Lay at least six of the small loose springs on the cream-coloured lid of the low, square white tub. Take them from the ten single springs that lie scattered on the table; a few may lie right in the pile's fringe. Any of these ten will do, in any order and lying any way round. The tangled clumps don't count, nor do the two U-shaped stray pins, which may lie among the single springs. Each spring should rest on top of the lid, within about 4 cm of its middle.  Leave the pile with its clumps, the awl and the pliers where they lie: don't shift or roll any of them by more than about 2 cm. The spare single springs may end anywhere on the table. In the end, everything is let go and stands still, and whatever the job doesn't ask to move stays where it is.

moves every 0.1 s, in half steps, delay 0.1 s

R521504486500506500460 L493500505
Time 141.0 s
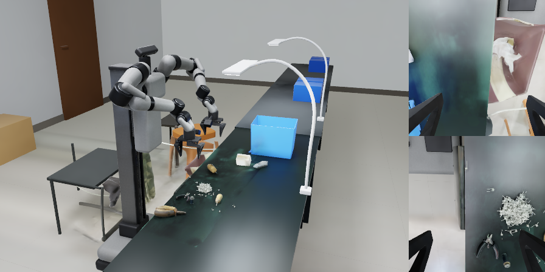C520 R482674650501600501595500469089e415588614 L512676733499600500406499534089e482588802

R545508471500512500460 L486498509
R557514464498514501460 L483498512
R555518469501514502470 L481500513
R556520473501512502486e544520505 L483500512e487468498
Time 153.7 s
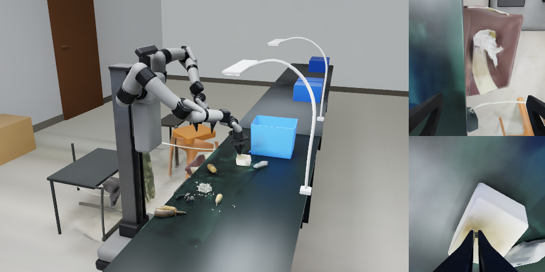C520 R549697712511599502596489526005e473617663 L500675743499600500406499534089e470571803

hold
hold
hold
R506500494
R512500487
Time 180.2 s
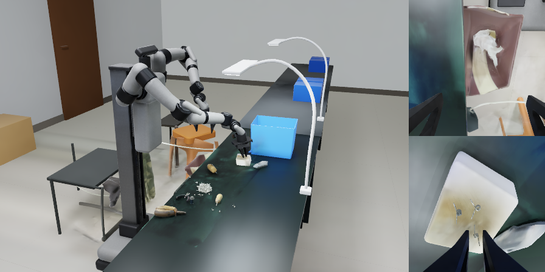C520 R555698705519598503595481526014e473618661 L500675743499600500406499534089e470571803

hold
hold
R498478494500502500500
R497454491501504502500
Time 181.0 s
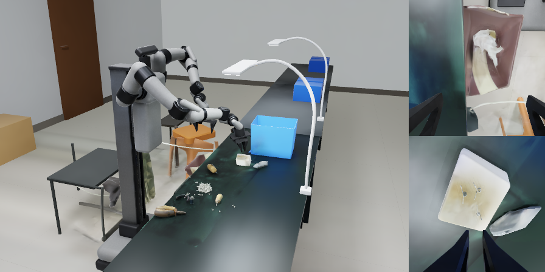C520 R550690699520598503596480519018e469614651 L500675743499600500406499534089e470571803

R452504432498516507506
R453500436500516506500
R454500432500516506500
R452504432499516504500
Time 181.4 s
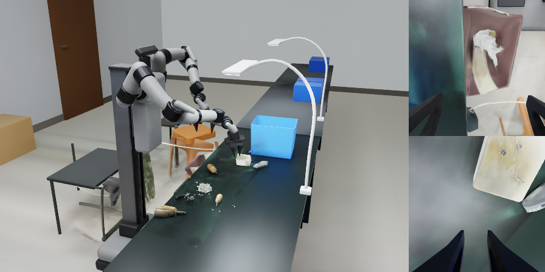C520 R541690688516599502598484510024e463613641 L500675743499600500406499534089e470571803

R454502432499516504500
R453502434499516504500
R455500433499518504500
R453502434500518506500
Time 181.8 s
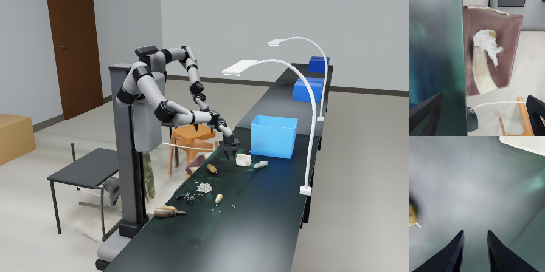C520 R533690676514599501599486499024e455611632 L500675743499600500406499534089e470571803

R451502435500516506500
R451502435499516504500
R452500437499518504500
R452502437500518506500
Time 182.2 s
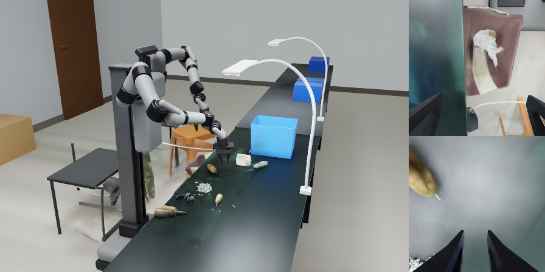C520 R524690664512599499599488490024e447608625 L500675743499600500406499534089e470571803

R450504437502516506500
R451502435501518504500
R452502437499518504500
R450502437500516506500
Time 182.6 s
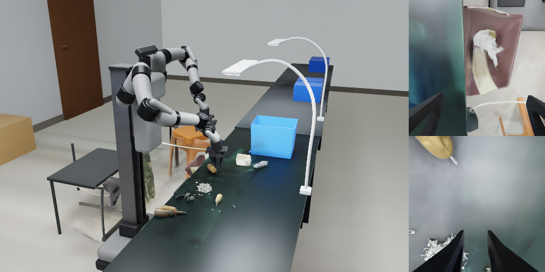C520 R515690652509600499597491479024e439605620 L500675743499600500406499534089e470571803

R450502439502516506500
R452500437501518504500
R450502444502516506500
R450502444502514506500
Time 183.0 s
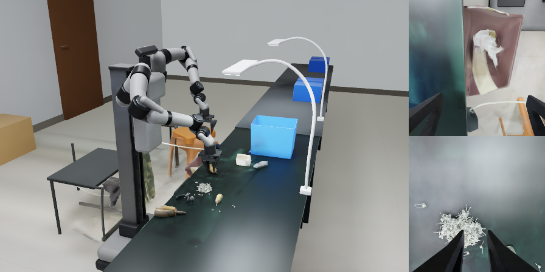C520 R506690640506600499595494468024e430601616 L500675743499600500406499534089e470571803

R452500443502514506500
R451500441502516506500
R452502443501516504500
R451504446501516504500
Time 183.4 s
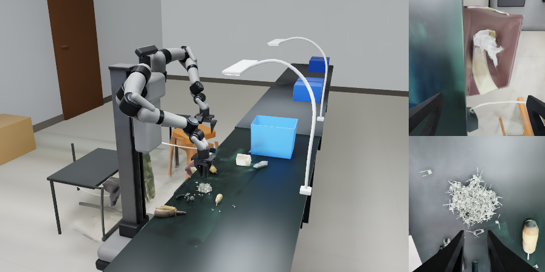C520 R498690628504600499591496459024e422597614 L500675743499600500406499534089e470571803

R453512451502514506500
R462516460501512504500
R473516472501510504500
R481522482501510504500
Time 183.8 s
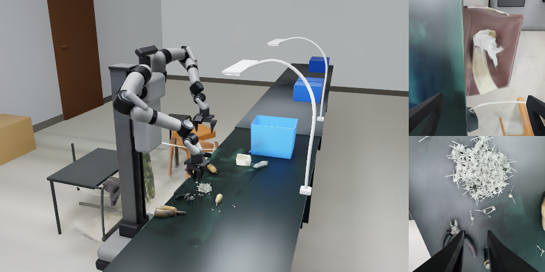C520 R491693621501600499588498452024e418596613 L500675743499600500406499534089e470571803

R490524489503508501500
R490526495503508503500
R490520497501506504500
R496514501
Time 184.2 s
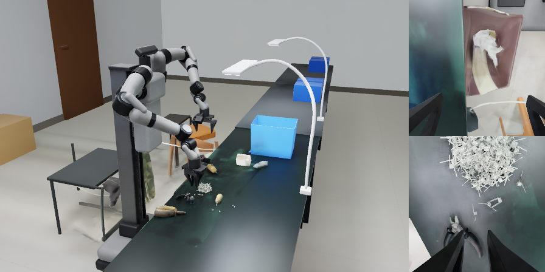C520 R489697618500600499586500448024e417597613 L500675743499600500406499534089e470571803

R499512503
R497514499
R497514499
R500512500
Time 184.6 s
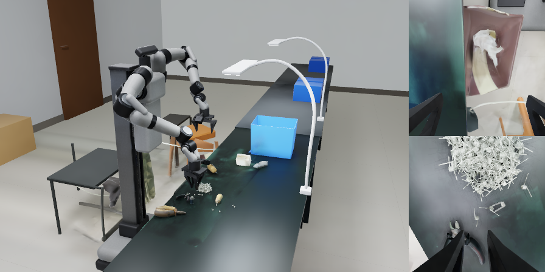C520 R488700618500600500585500448024e418599613 L500675743499600500406499534089e470571803

R500510500
R499506498
hold
hold
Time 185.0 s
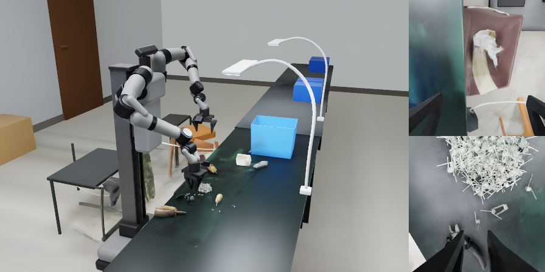C520 R488701618499600500585500447024e419600613 L500675743499600500406499534089e470571803

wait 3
R502506499500500500495
R503514497500500500495
R501518497
R499518503
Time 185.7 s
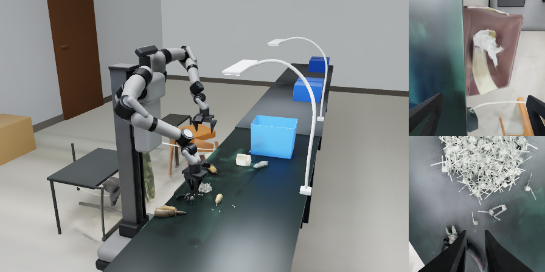C520 R488703617499600499585500447019e419601613 L500675743499600500406499534089e470571803

R501516504
R501512502
R503510501
R503508501
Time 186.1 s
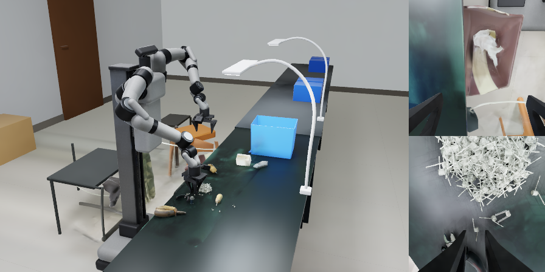C520 R488706618499600500585501447019e420603613 L500675743499600500406499534089e470571803

R503510501
R501510502
R501506502500498500482
R501502502502498499482
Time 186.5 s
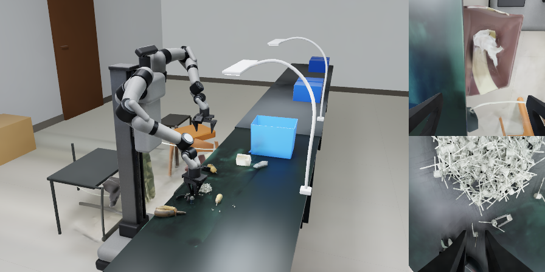C520 R488708618499600499585500447005e420604613 L500675743499600500406499534089e470571803

R501500502502498499495
hold
hold
hold
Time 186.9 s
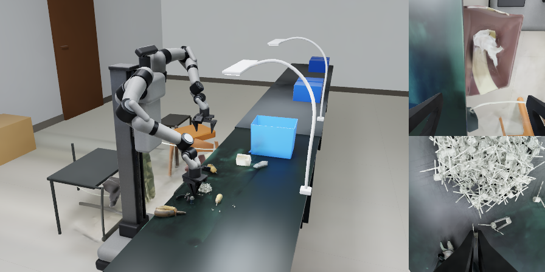C520 R489708618500600500585500448004e420603613 L500675743499600500406499534089e470571803

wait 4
R498476501
R500450500
R509430507499494498497
R514428514497490497497
R522444532497488497497
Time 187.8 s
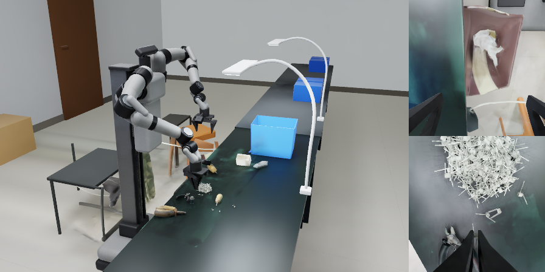C520 R491697620502600501588499452004e419599613 L500675743499600500406499534089e470571803

R531458544499488496497
R538474552499488496497
R545484565499486496497
R543492567499486496497
